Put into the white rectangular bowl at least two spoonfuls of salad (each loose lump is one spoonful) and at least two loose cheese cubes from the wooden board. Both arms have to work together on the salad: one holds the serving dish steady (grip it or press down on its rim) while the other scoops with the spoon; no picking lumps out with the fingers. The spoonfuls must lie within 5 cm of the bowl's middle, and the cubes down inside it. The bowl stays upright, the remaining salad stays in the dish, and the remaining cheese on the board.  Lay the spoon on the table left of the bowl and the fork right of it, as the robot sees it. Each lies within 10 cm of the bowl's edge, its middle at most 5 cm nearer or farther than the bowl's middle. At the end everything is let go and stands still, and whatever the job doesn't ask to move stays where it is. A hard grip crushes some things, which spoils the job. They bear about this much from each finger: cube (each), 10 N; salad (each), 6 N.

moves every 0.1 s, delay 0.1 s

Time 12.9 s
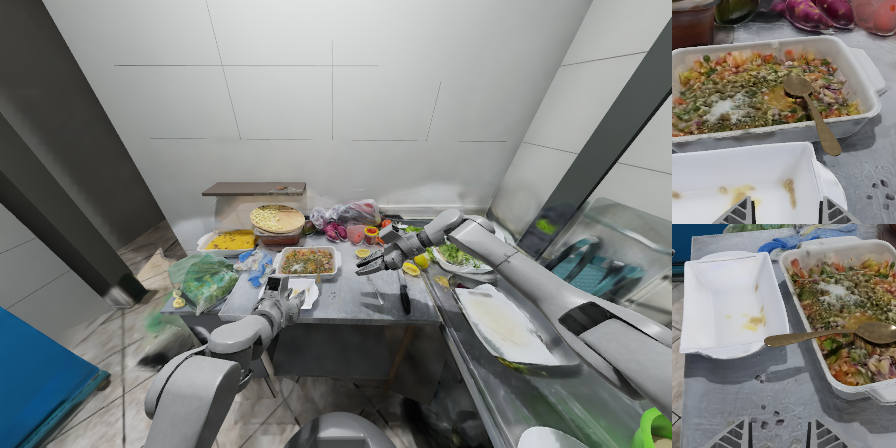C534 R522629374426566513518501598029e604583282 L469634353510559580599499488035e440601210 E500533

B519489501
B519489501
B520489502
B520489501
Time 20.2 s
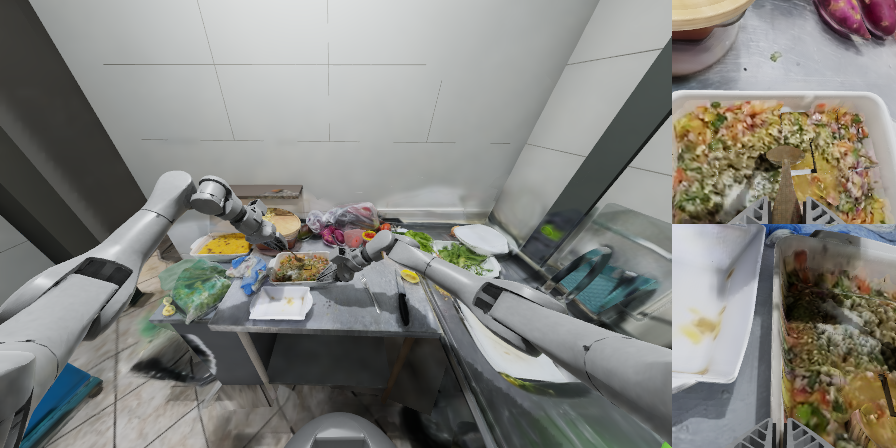C533 R482654385428568512496478597004e578587296 L448622398533586539594467493017e396554293 E500533

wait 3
L499503501
L499506503
L500508502
L501508501e495489499
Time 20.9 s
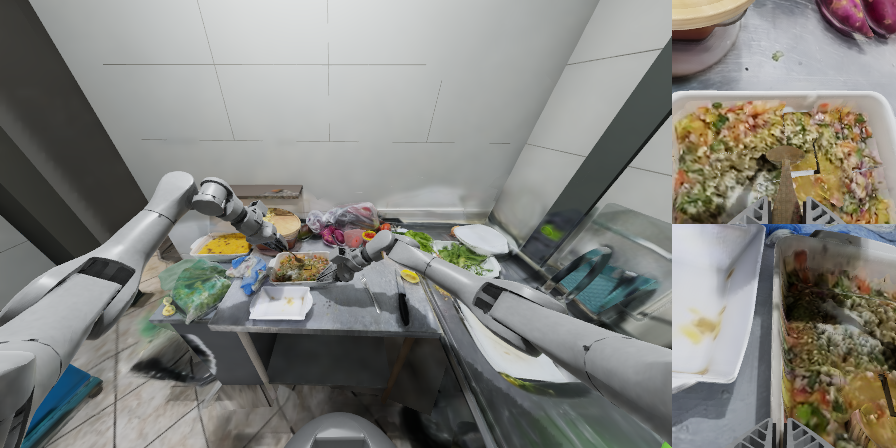C533 R482654385428568512496478597004e578587296 L448624398533586539594467492017e396554293 E500533

L500509501e494485499
L492501508
L495503506
L497505505
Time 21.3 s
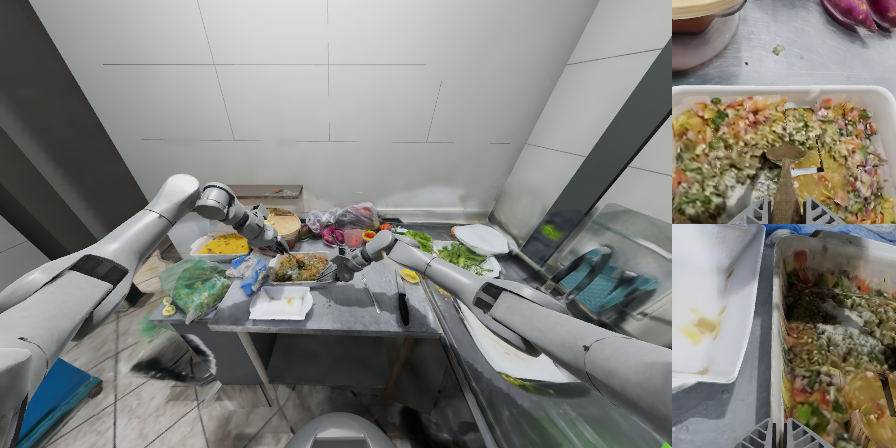C533 R482654385428568512496478597004e578587296 L448627398534586539594467492017e395551293 E500533

L497505505e497486502
L497505504e496482502
L490496509
L492497507
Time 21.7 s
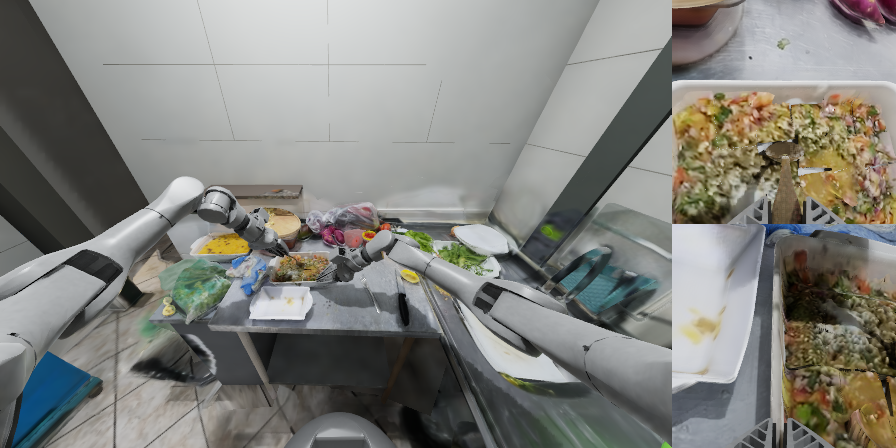C533 R482654385428568512496478597004e578587296 L448631399534586538594467492017e394548294 E500533

L494500504
L494500503e497487501
L495499503e497485502
L494492507
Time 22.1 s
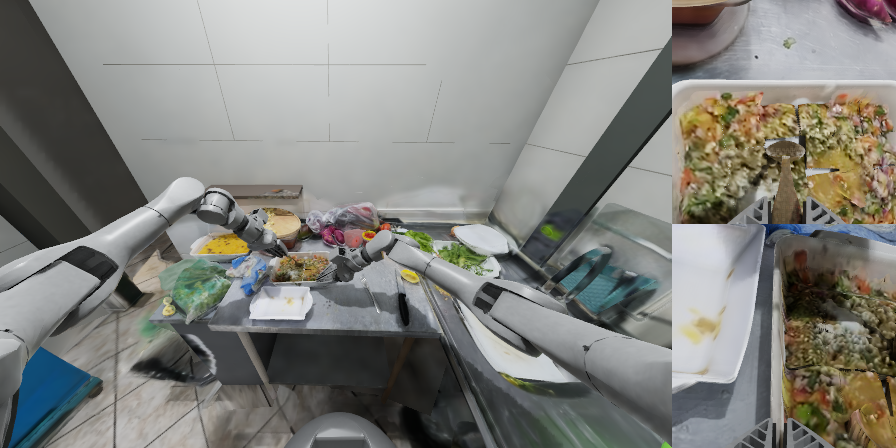C533 R482654385428568512496478597004e578587296 L446632400534586538594467492017e394545294 E500533

L498494505
L500496503
L500497503
L499498502
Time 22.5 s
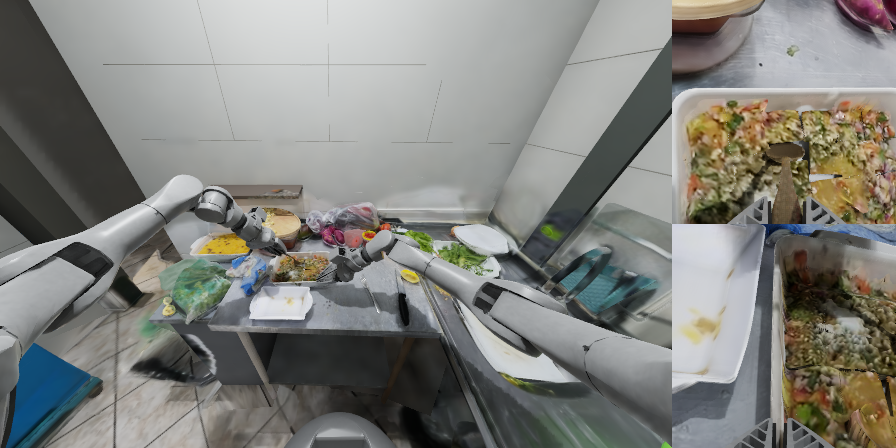C533 R482654385428568512496478597004e578587296 L445631400534586539594467492017e394543294 E500533

L499498502
L500498502
hold
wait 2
L500501498502500500490
